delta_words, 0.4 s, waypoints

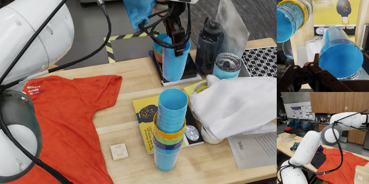R 95 599 673, 18 98 1, -20 2 98, 74. Camera 983, 0 76 65, 100 0 0

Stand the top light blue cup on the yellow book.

R right 21 down 156 away 46 tipaway 1 cw 1 tipright 2 close 39
